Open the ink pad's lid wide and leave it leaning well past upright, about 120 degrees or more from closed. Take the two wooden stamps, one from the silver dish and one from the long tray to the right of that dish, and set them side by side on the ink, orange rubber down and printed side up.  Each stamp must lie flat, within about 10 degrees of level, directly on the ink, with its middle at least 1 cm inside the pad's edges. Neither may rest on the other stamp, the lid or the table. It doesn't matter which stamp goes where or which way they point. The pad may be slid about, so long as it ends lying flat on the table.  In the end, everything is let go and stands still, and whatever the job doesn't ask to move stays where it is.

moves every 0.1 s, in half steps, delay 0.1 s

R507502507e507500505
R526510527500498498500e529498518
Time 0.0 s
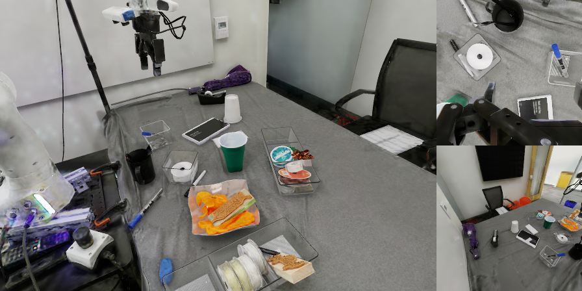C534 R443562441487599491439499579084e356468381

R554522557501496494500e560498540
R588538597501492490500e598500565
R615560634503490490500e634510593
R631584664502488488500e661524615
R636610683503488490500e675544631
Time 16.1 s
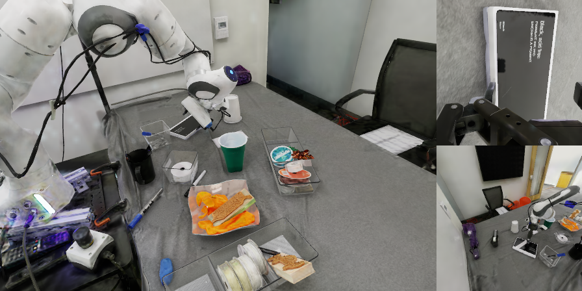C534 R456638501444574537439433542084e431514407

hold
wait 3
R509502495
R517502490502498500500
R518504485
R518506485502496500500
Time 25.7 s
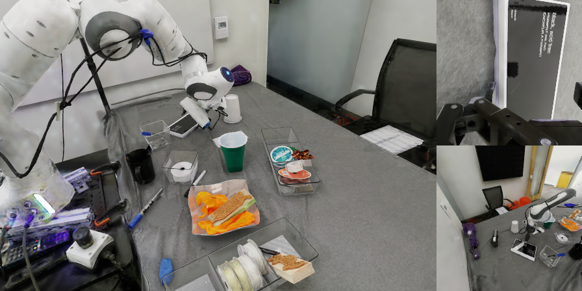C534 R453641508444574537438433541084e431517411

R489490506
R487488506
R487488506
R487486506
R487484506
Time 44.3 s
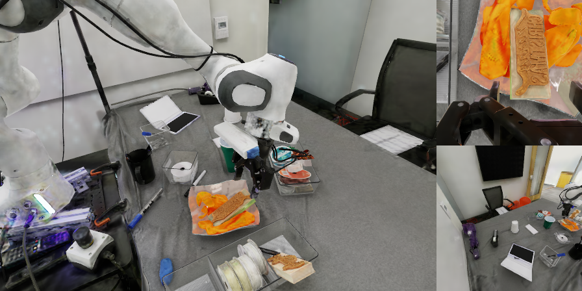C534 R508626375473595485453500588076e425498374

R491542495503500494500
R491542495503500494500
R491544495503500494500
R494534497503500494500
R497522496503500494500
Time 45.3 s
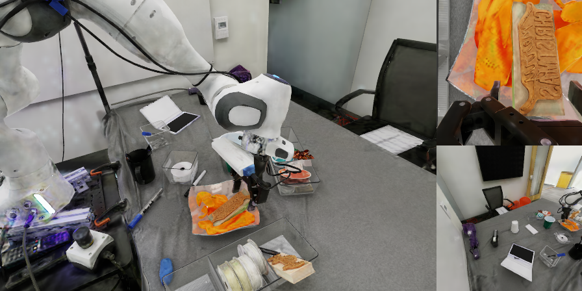C534 R507636374475596486453501588069e427501373

R494498501502500498460
R496494503500500498460
R496494503500500498460
R496494503500500500460
R496496503500500500460
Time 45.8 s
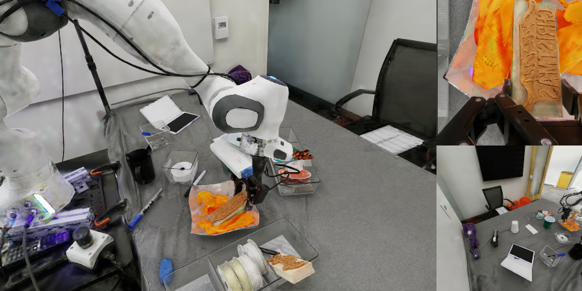C534 R506636374476596486453501588053e426501372

R498496500
hold
hold
hold
R502476502
R504452501
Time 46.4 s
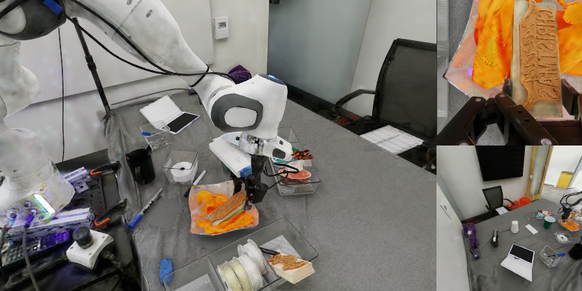C534 R506636374477596486453501588053e425500372

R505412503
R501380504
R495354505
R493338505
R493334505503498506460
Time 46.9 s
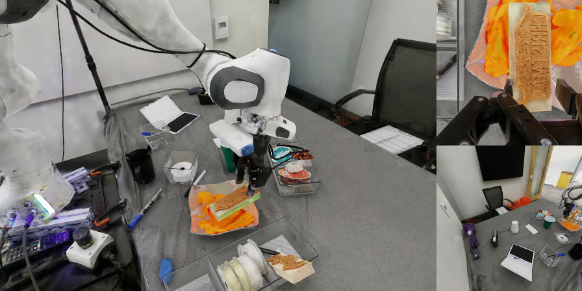C534 R508619374479597485454504589045e420493374

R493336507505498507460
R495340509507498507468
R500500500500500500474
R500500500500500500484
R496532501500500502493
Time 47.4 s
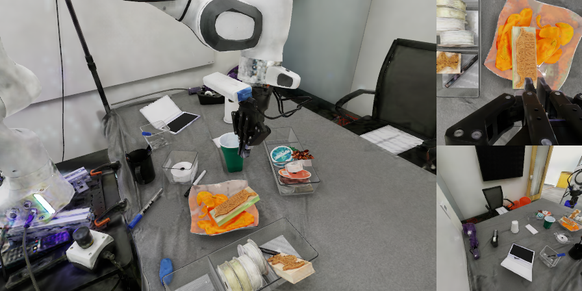C534 R508594374480597483455506589004e410484376

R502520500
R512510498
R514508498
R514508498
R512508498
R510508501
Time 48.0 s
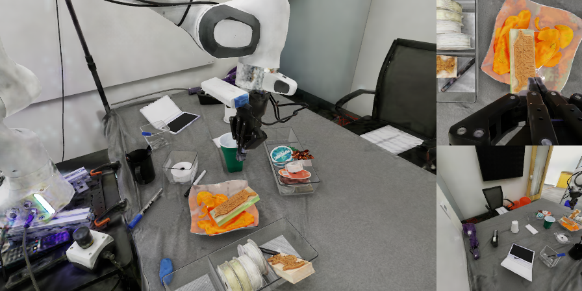C534 R507596374479596483455506589000e410484376

R508508501
R508504503
R508502503
R506498503
hold
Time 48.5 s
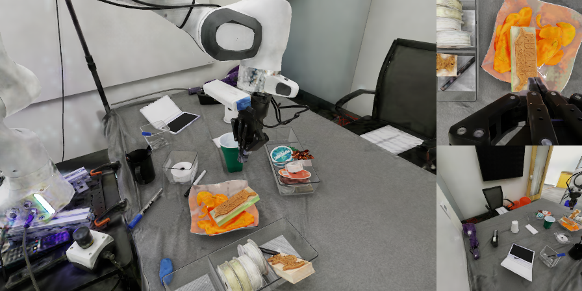C534 R508597374479596484455506589000e411485376

hold
R496498499
R494498499
R494498499
R496518501497500505540
R498538502495500507540
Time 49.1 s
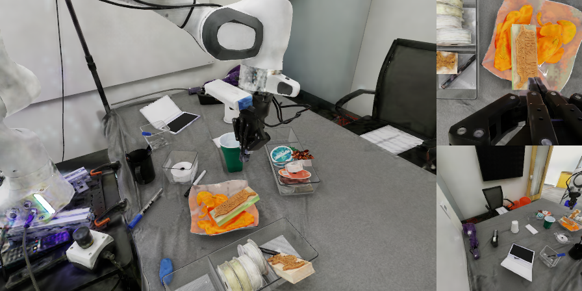C534 R509597374480597483455506589001e412486376

R499556504491500507540
R503568508489502508540
R507572509489504508540
R511572509489504506540
R513572508489504506540
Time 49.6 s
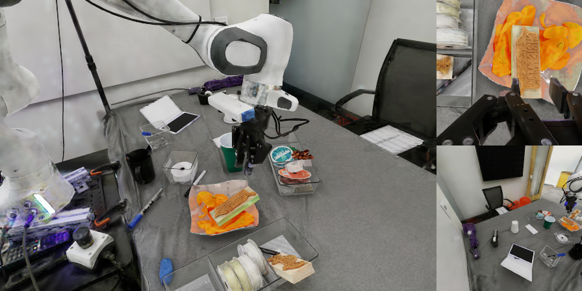C534 R508607374476594478453509588040e417490377

R513570506489504506531
R513570506489506506523
R511568505488506504515
R506560501490506503506
R504550499492504503500
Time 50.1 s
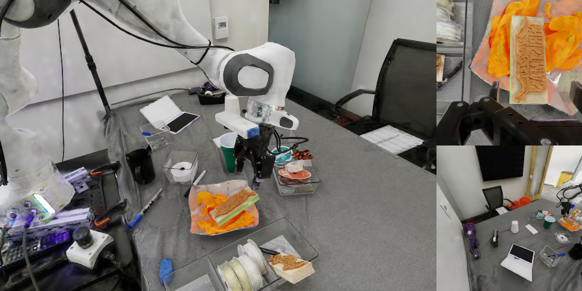C534 R509621375472592472453513588076e425498379

R501542496494504501500
R501534492
R497532492
R497532492
R497534492
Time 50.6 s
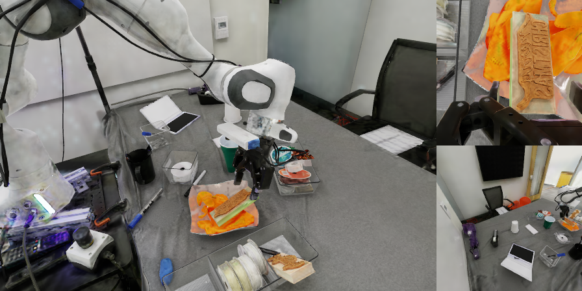C534 R508628374470590469454515587076e428502379

R495536493
R495528497
R496518499
R496510503
R498504502
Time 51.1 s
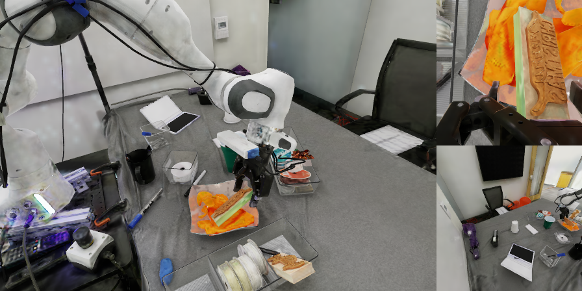C534 R507633373470590469454515587076e430505379

R496502503502502498460
R496500501502502498460
R496498501502502500460
R496496499500500500460
R496494499500500500460
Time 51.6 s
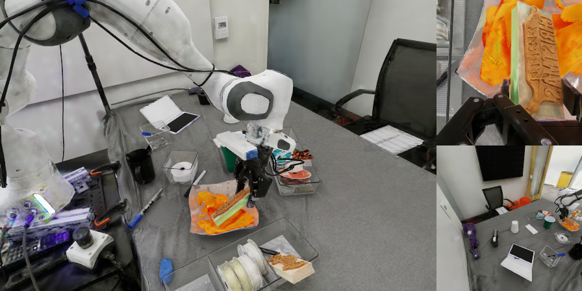C534 R508634373471590469455515588055e430505379

R496494499500500500460
R498494498500500500460
R498494500500500500460
R500496500
R500496502
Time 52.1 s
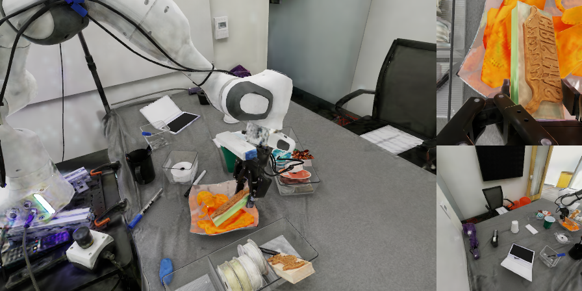C534 R507634373471590469455515588055e429504378

hold
hold
R502482502
R502462502
R504434501
R502410502
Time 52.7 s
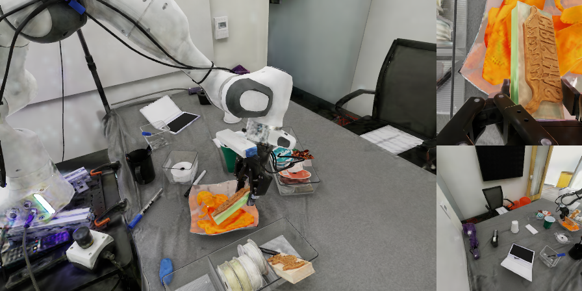C534 R508631373472591469455516588055e428502379

R496386503
R494370503501500506490
R493362505503500508490
R493360507505500507490
R495362507505498507490
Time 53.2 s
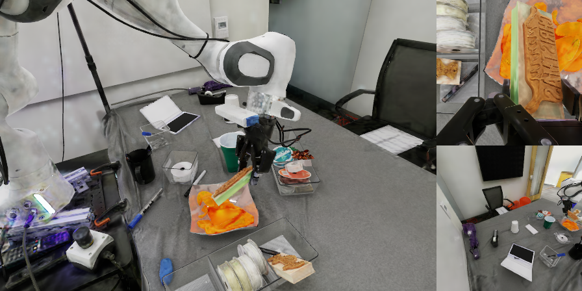C534 R510611373473591467456519588055e422494379

R497364508507498507490
R497366510507498507490
R499368510507500507490
R500380512507500507490
R502394512507498509490
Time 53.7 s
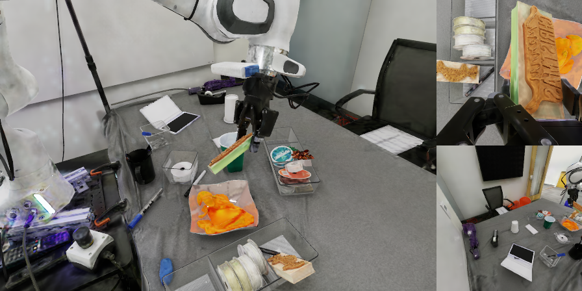C534 R510585372474591467456520588055e414487381

R502432512507498509490
R502466512507498509490
R500490512507498509490
R500502512507498509490
R500502512507498509490
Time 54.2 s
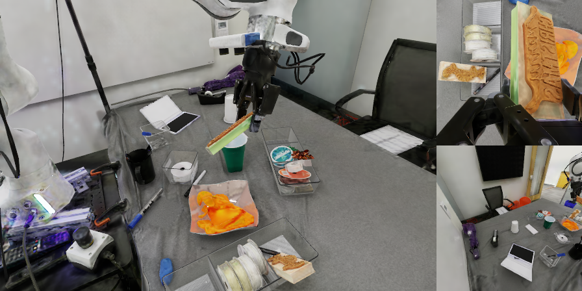C534 R510574372473590467456519588055e412485381

R504502512507498507490
R507502509505500503490
R509502505
R506502503
hold
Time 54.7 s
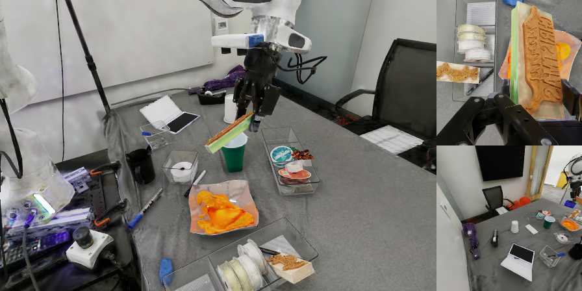C534 R510575374471591470455515588055e414486381

hold
hold
R497498496
R495498497
R495498497
R496498499
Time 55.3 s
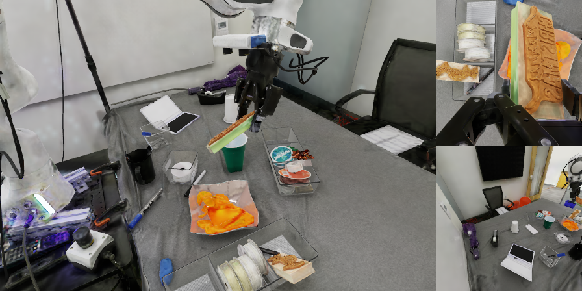C534 R511575374470591470455515588055e414487381

R496498501
R496498501
R496498501
R496498501
R496498499
R496498501e496496501
R499502506495502497490e495496505
R500506516493504495490e495496511
R504510528488506489490e495496519
R509514539482508486490e494496527
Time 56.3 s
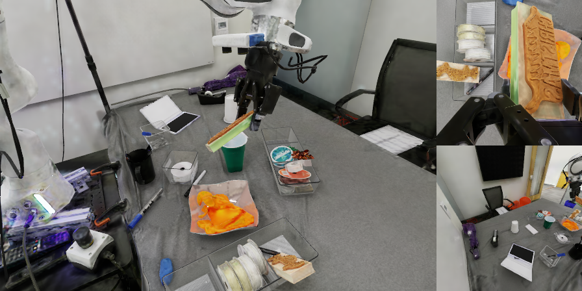C534 R510575375471590469456516588055e414487382

R517516548477508479490e492494533
R522520556474508473490e491494540
R525522563471508468490e488492542
R524522571471510464490e484490547
R523520580470510460490e480490549
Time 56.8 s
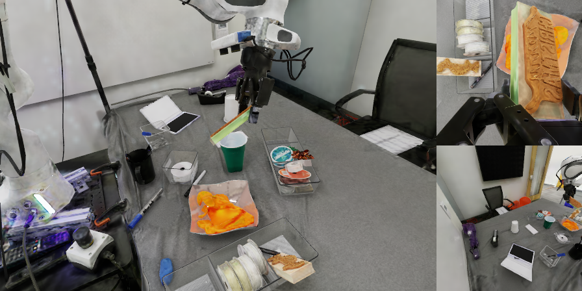C534 R512577387478589459464531588055e413486389

R520520588471510453490e477488552
R518518599475510449490e471488554
R515518607479508446490e467486555
R510516614482508444490e463486554
R504516621488506441490e461486552
